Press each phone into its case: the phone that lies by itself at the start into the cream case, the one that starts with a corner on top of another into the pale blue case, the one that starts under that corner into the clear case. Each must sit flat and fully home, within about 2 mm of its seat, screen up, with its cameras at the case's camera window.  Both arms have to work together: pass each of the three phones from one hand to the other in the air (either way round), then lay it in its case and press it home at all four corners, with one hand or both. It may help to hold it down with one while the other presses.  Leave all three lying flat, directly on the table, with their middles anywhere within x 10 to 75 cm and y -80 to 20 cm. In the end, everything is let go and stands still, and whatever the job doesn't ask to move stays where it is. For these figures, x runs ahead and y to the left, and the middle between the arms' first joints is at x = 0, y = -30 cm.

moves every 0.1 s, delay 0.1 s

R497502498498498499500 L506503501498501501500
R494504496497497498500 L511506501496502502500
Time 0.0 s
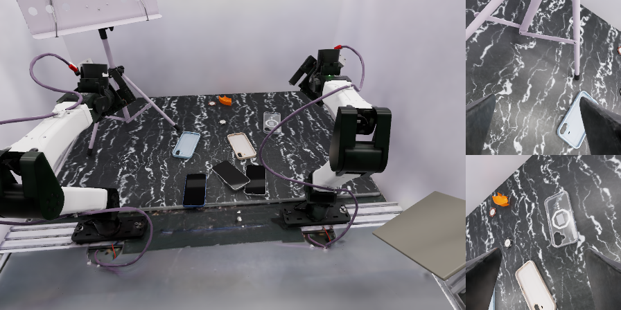C541 R563618472502538592580555476086 L409619449475539589584464540086

R486509492494494495500 L523513502492505504500
R480511490491491492500 L531517503489505506500
R476512488490489491500 L532517503488505507500
R478511488490489490500 L532515504488504507500
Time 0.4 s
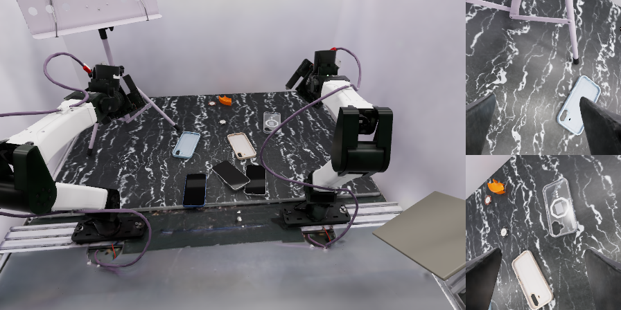C541 R559622470498544590583551477086 L418625449481546587589471535086

R480508488490489489500 L529515503488503507500
R481505489491489489500 L529512503490502507500
R478506488490488488500 L531514503489503508500
R478508487489488488500 L531516503488503508500
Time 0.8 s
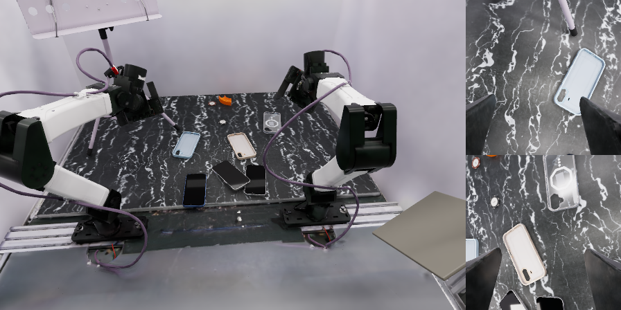C541 R550628465489556582589542483086 L432633450485558580594484529086

R481507489490490488500 L525512502490502507500
R479509487489488487500 L516507502493500505500
R476511485488487486500 L507502500496498504500
R472514483486485485500 L501497501499497502500
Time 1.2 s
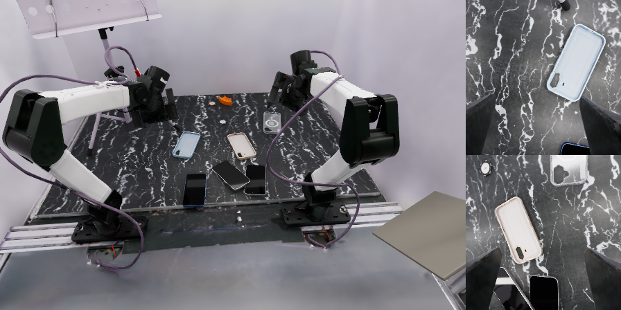C541 R543632461485566574594532490086 L439638451486566574596492525086

R470516481485484485500 L498495501501497502500
R472517481485484484500 L497494501502497501500
R473516480485484484500 L497494501502497501500
R472515480485484484500 L497494501502497501500
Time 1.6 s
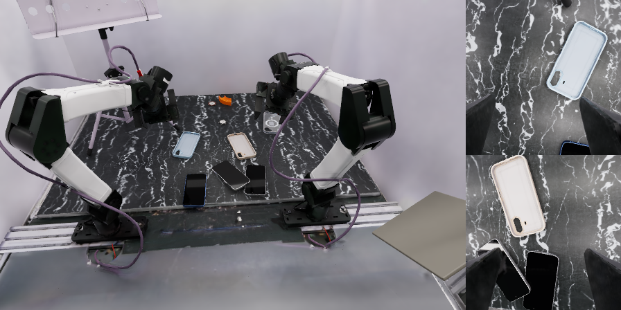C541 R530640455482581556598518505086 L440638451485567573596493526086

R472515480485484484500 L497494501502497501500
R472516480485484484500 L498494502
R473516479484484484500 L499495502
R474516479484483484500 L499496501
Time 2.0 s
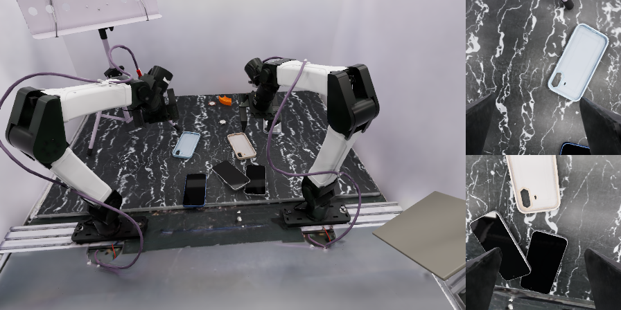C541 R519646449485591538598508520086 L439637451483565574596494528086

R474516479484483485500
R473516478484483485500
R473516477483482485500
R471516475483482485500
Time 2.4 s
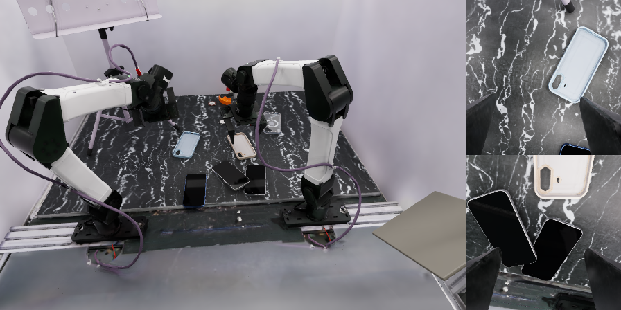C541 R510652444492597524594500534086 L439637451482565574596494529086

R472516474482481486500
R474515473482482486500
R478513475483484487500
R486508479486488490500
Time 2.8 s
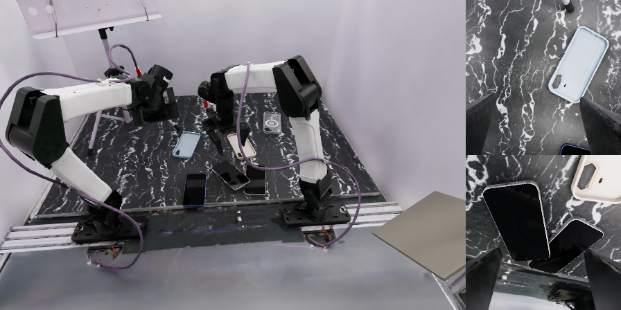C541 R498661439502600507585494552086 L439637451482565574596494529086

R494509483489491492500
R501509486492494494500
R501509490494496496500
R500509491495496497500
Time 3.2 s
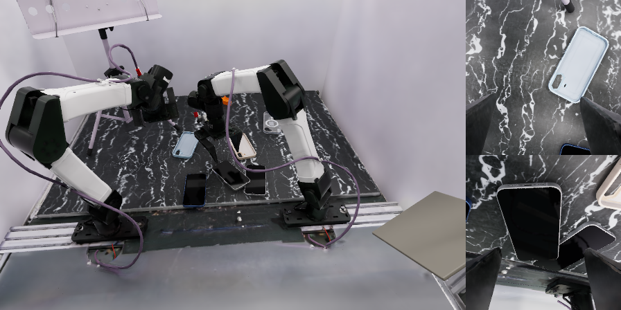C541 R496664436507600500582494557086 L439637451482565574596494529086

R500507492496497497500
R500508493497497498500
R500509494497497498500
R501511494497497498500
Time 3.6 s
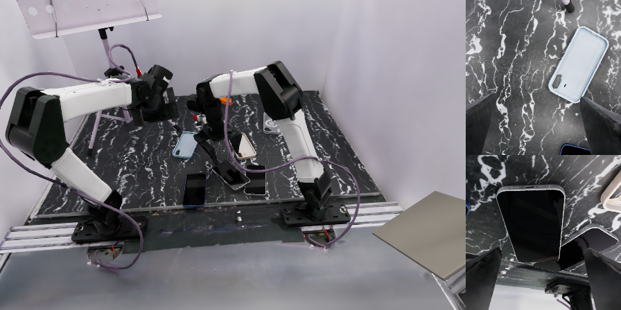C541 R496666436508600499581494558086 L439637451482565574596494529086

R502513493497498497500
R504513492497498497500
R503509492497498497500
R503506492497498498500
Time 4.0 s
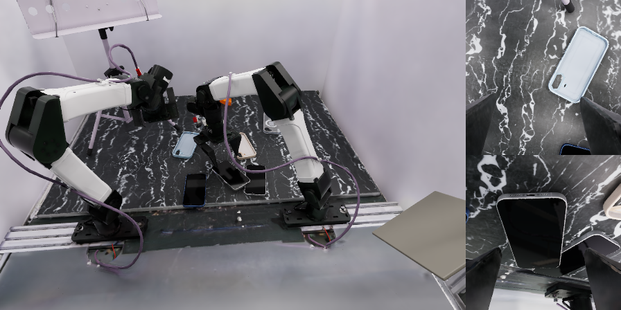C541 R496669436508600498581494558086 L439637451482565574596494529086

R502503493497498498500
R503503493497498497500
R503503492497498497500
R503503492497498497500
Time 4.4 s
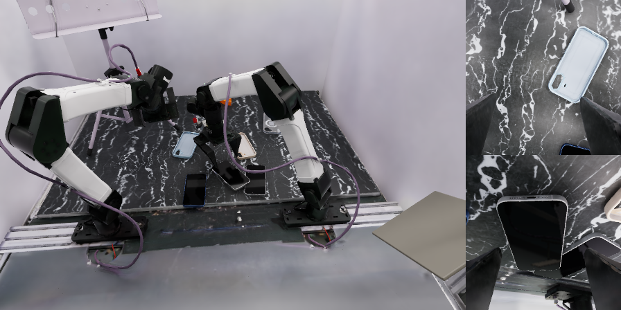C541 R495669436508600499581494558086 L439637451482565574596494529086

R503502493497498498500
R503501495498499498500
R504500496
R504500497
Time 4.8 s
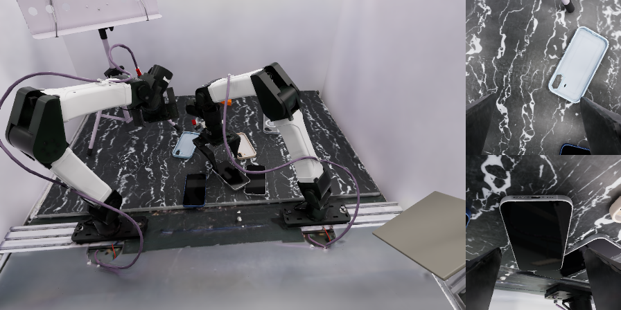C541 R495670435508600498580495559086 L439637451482565574596494529086

R503500498
R502500498
hold
hold
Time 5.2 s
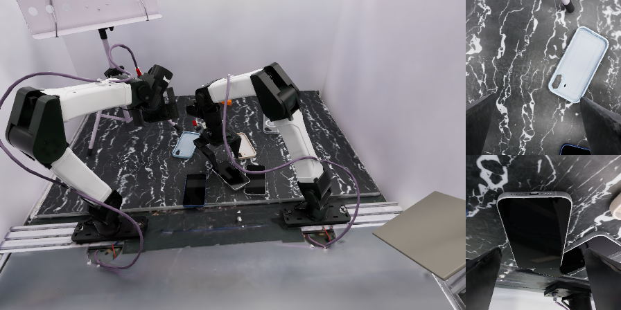C541 R496670434510599497580494560086 L439637451482565574596494529086

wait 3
R500501500
R500503499
R499508498
R497513497500499501500
R495513498
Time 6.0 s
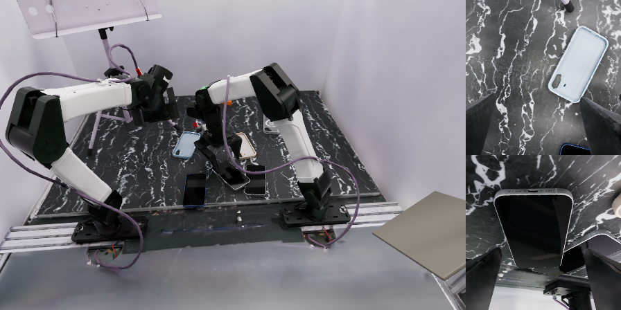C541 R497671433511599495580494560086 L439637451482565574596494528086

R493512499
R492508502502500503500
R492504503502500503500
R493503504502501503500
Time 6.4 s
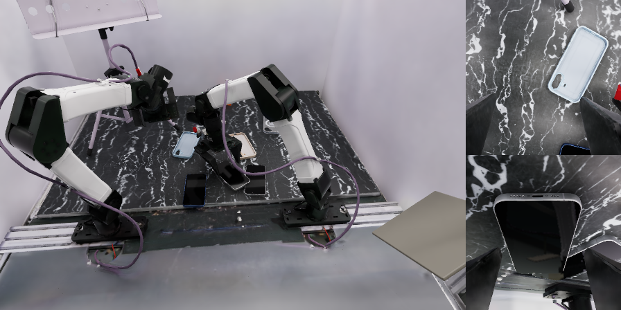C541 R497674431512599495579494561086 L439637451482565574596494528086

R494503504
R495506503
R495509503
R496511502
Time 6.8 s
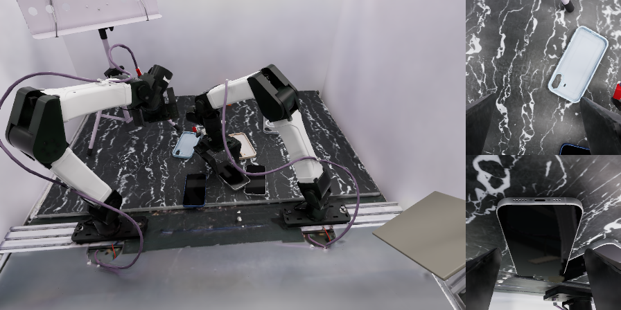C541 R496675432511599496579494561086 L439637451482565574596494528086

R496512503
R496512503
R495512503
R496509503
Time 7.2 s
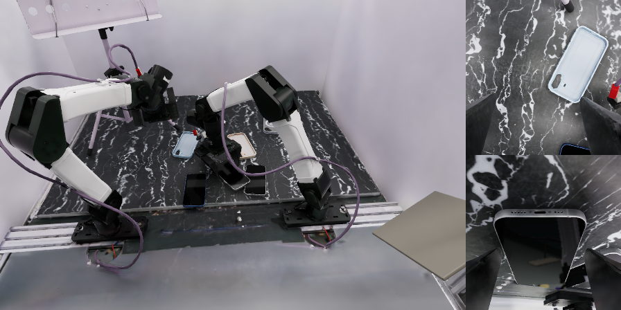C541 R496678431511599496579494561086 L439637451482565574596494528086

R496506503
R497505502
R497505502
R497505502
R497505502
R497505502501501501470
R497505502501501501470
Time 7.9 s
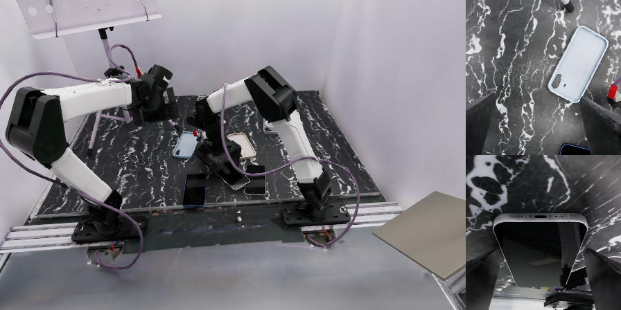C541 R496679431510599495579495561077 L439637451482565574596494528086

R497504503501501501478
R498504503501501500484
R498504503501501500484
R498504503501501500484
R498504503
R498503503
R498494502
R498485502
R498470503
R498456503
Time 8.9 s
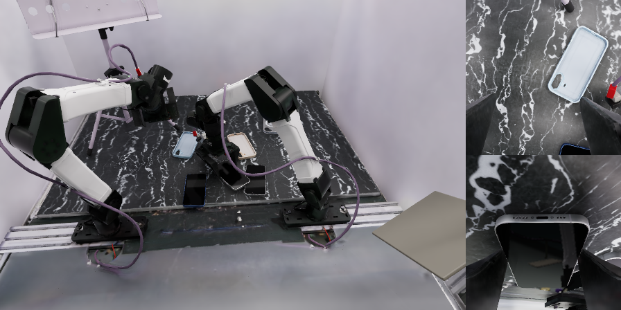C541 R496679431510599495579495561072 L439637451482565574596494528086

R498455503
R503458504501504500490 L502499497500502500500
R510464505500508499490 L503498493499503500500
R513466512501514500490 L509493480499508501500
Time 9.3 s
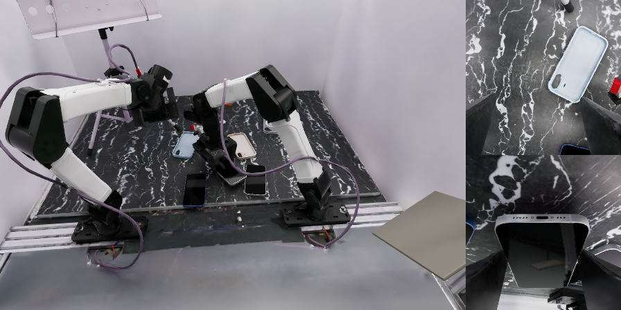C541 R494674433510599496581495559072 L439636451483565574596493528086

R512465518502518501490 L514490468498513502500
R512467520503518502490 L514491463497514503500
R511467519503518502490 L512494459495515504500
R509468516502517502490 L509499457493515506500
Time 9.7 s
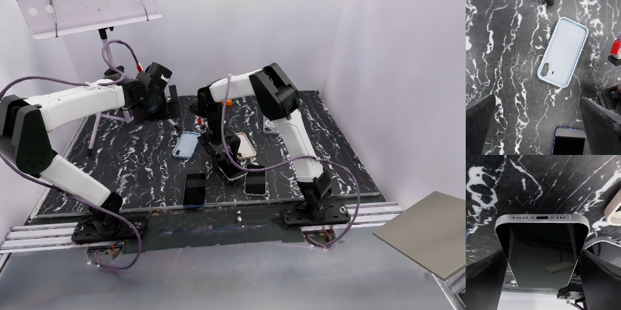C541 R496672438509599495588494546072 L445630444493563578598490517086

R509468517502518502490 L511500454492516507500
R506469513502514502490 L507502464493512507500
R509470516502517502490 L513501469494513507500
R511471517502520502490 L521502473495514507500
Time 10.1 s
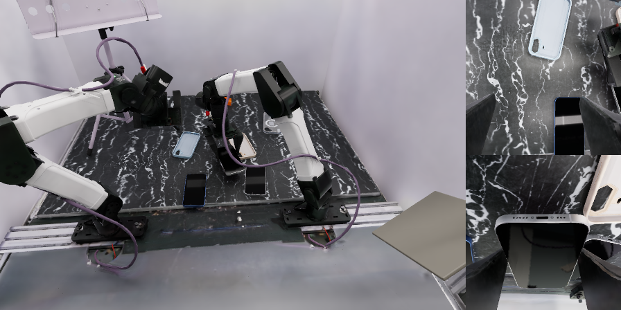C541 R498669443507600496595494531072 L450627431504565576600493500086

R509472514501517502490 L518503479495512506500
R510472516501518502490 L524509492496511505500
R509472515501517502490 L526516507496508506500
R508473515501518502490 L534520514496509506500
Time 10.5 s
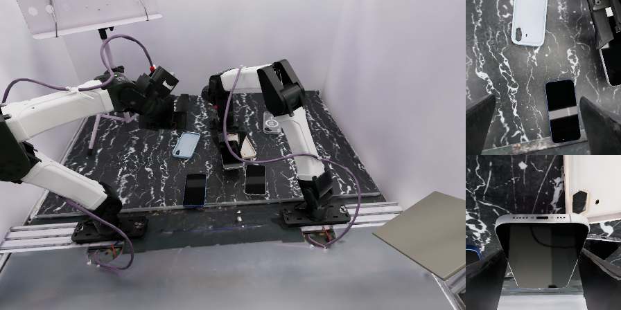C541 R500667449506600498599495514072 L457627427512567573599496488086

R509475515500519502490 L543518519497511504500
R510476515500519502490 L547514521499512501500
R510476515500519502490 L549511523500512500500
R508477510500515501490 L538509517501510499500
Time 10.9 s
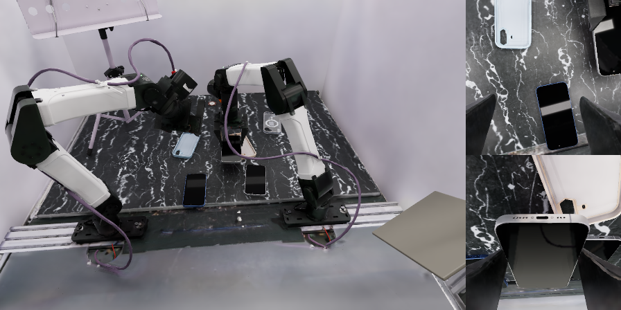C541 R502665454505600499600495498072 L467632431514570570598500481086

R506476510500515502490 L539510517501510500500
R506476510500515502490 L540510517501510500500
R508475513500517502490 L546513521500511500500
R508476511500514502490 L538513517500510500500
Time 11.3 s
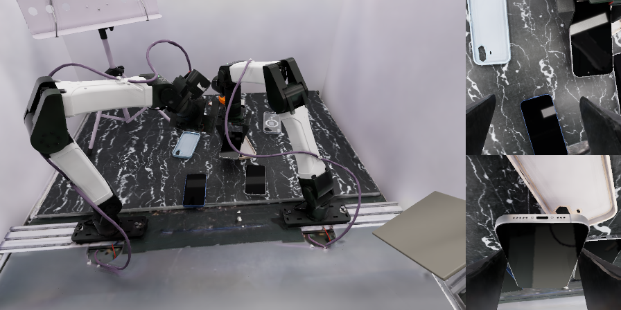C541 R503664458504600499599496484072 L477635436520570568596500473086

R508476511500515502490 L537513516500510500500
R508476510500515502490 L537511516500510500500
R507476510500516502490 L541510518500510500500
R507477508500513502490 L533512514500509500500
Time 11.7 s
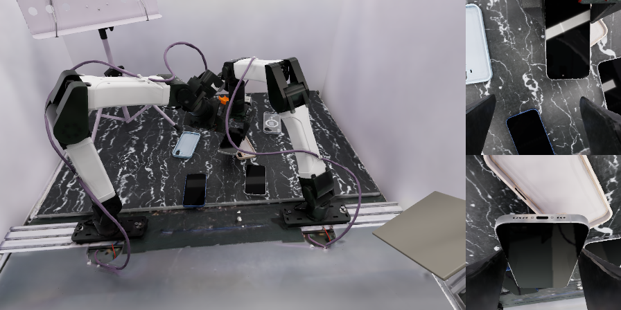C541 R505663463503600500595497468072 L489638442525571566593500464086

R506477505500510502490 L526515510500508501500
R504478503500507502490 L520516507500506501500
R503478501500505502490 L518513507500505500500
R503479500500504502490 L514512505500504500500
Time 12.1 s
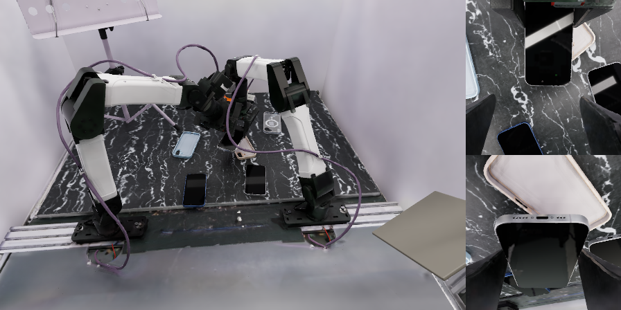C541 R506662465503600500592497461072 L494641444528571564592500460086

R504479499500503502490 L510509503500503500500
R504479498 L508506502
R504479498 L506507502
R503479498 L506508503
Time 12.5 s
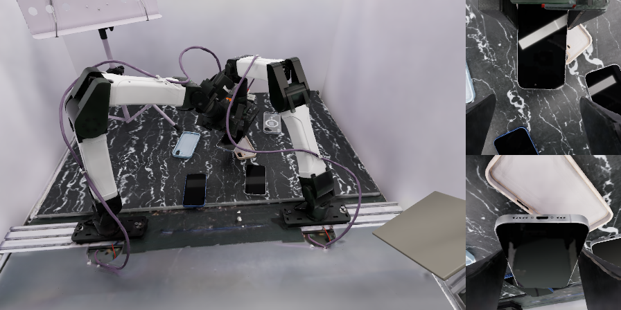C541 R506662466503600500591497459072 L495642444529571564591500459086

R503481498 L507509505
R502484498 L507511507
R501488497 L507510509
R499489498 L507508510
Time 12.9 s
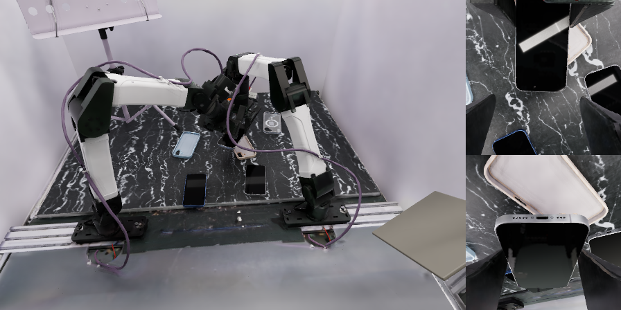C541 R507660465503600498591496458072 L496644445529572563591500458086

R498490499 L507506511
R498491501502499502490 L506506511
R498494501 L505506511
R499498501 L502506509
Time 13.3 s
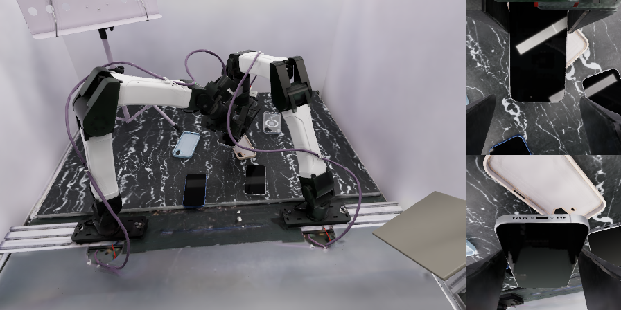C541 R507657465502600499591498458072 L498645446530572563590500457086

R499502501 L501504508
R500503500 L500503506
R500503500 L500503506
R500503500 L500504506
R500503500 L500504506
R500503500 L500503505
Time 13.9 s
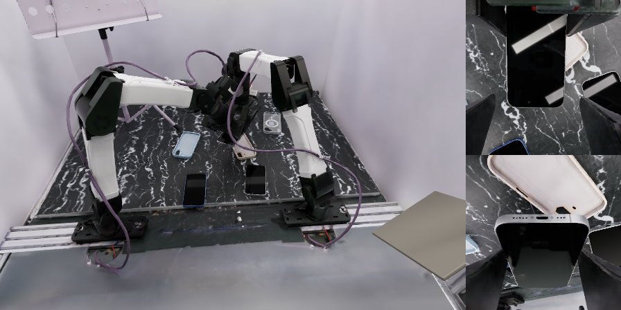C541 R507657465501600500591499458072 L499646448530572563590500457086

R500503500 L500502503
R500503500
R500503500
R500503500
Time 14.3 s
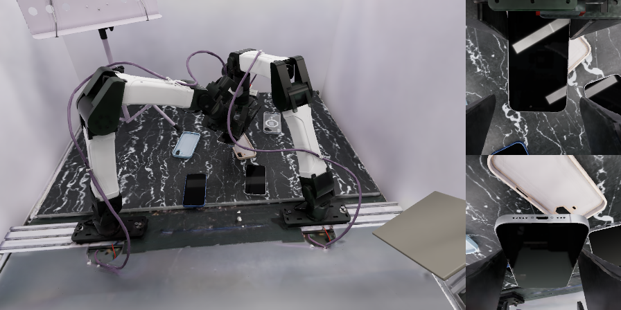C541 R507657465501600500591499458072 L499647449530571563590500457086

R500503500
R500503501
R500503501 L500501500
R500503501 L500502500
R500503500 L500504501501499500500
R500503500 L500507502502499500500
R500503500 L500511503503498500500
R500502500 L498515503503497501500
R500502500 L496518501503497502500
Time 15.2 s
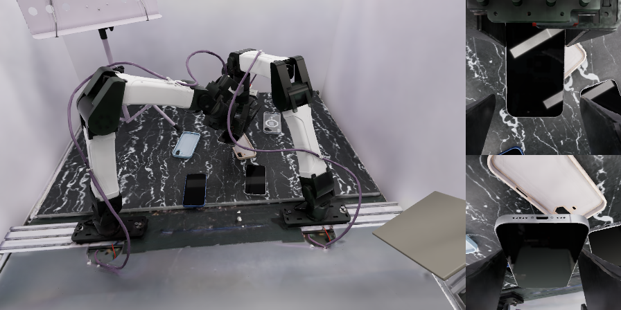C541 R507657465501600500591499458072 L501646450532569565590498457086

R500502500 L495519500502497503500
R500502500 L495516500502497502500
R500502500 L495514501501498502500
R500502500 L496516502501498502500
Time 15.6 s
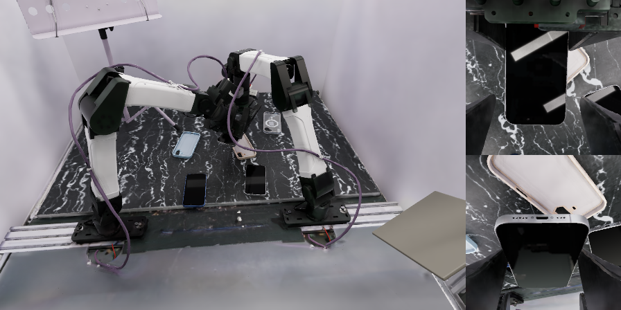C541 R507657465501600500591499458072 L501649451532568567591499458086

L496518502500498503500
L495518501500498504500
L494518500499498504500
L494517501500498503500
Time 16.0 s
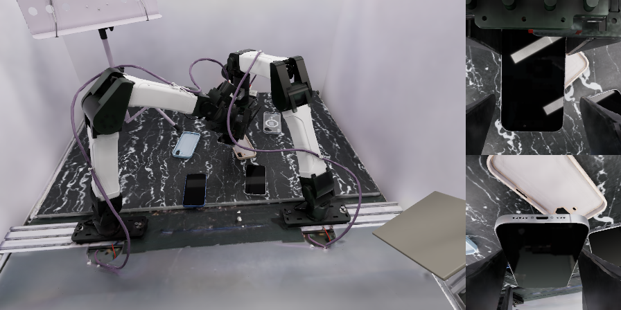C541 R507657465501600500591499458072 L502651452532568567591499458086

L494515501500498503500
L494515502500498503500
L493515501500498504500
L492514501500498503500
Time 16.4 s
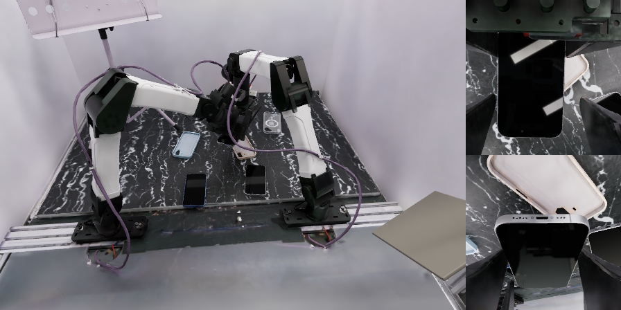C541 R507657465501600500591499458072 L503653453532567567591499458086

L492512500500498503500
L492511499500499503500
L491511498499499504500
L491512498499499504500
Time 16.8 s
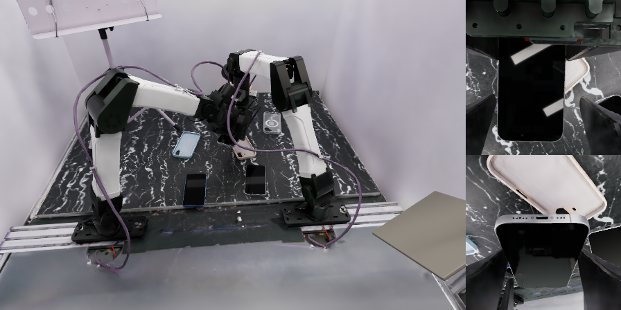C541 R507657465501600500591499458072 L503652453532566568591499458086

L491512497499499504500
L492511497499499503500
L494508498
L497502500500499501469
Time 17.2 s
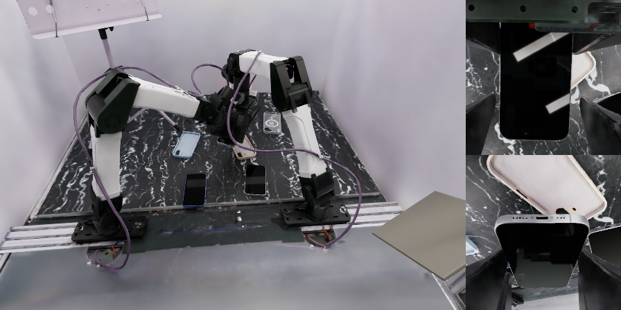C541 R507657465501600500591499458072 L501656452530569567591501459086

L499499502501499500469
L500498502501499500478
L500498501500499500484
L500498501500499500484
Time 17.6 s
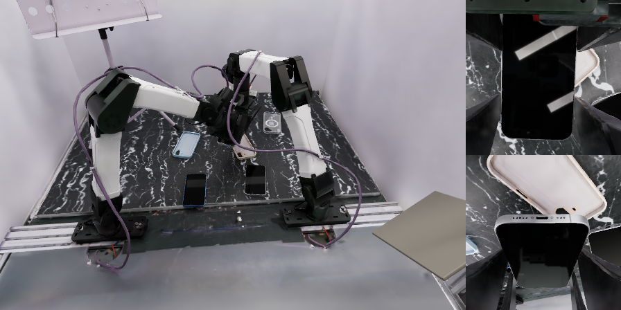C541 R507657466501600500591499458072 L500656452529568567591502459072

L501498501500499500484
L501498501
L500498501
L500498501
L501498501
L501498501
L501498500
hold
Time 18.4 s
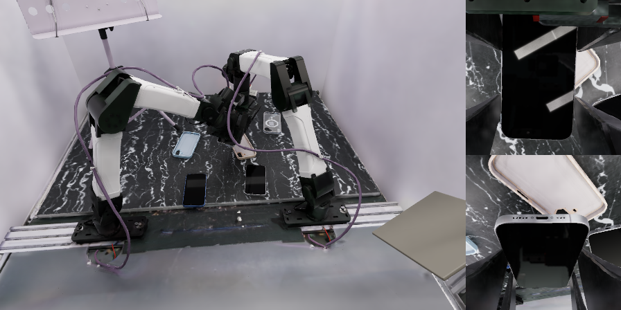C541 R507657466501600500591499459072 L500656453528569567591502459072

hold
hold
hold
R502497501500501499514 L500501499
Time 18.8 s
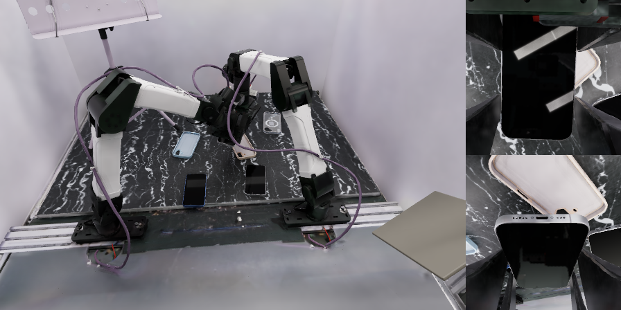C541 R507657466501600500591499459072 L500656453528569567591502459072

R503494503500501499514 L499503498
R505487508500501499513 L499506497
R505481514 L500508496
R505486513 L495509497
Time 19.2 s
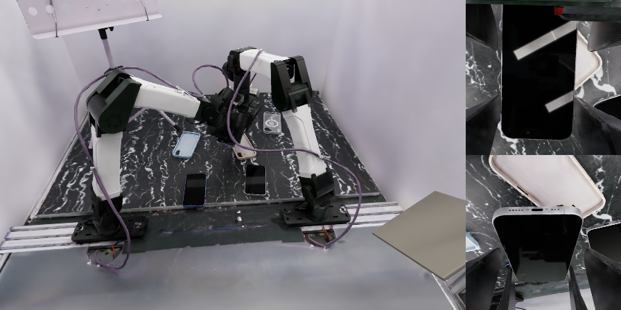C541 R506653467500600501591500458085 L500656453527569567592502460072

R507494507 L491508498500500499490
R507502500497499498500 L479506503500497498490
R504505499498498498500 L468500508501495497490
R502504502 L462496511502493495490
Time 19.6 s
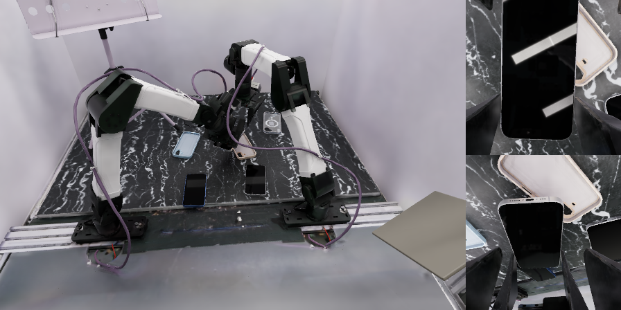C541 R508651468501600500590500456085 L495661452523572565592505462072

R501504503 L460489512503493494490
R501504504 L464483512504494492490
R500503504 L466483512504495492490
R500502504 L478485508503498493490
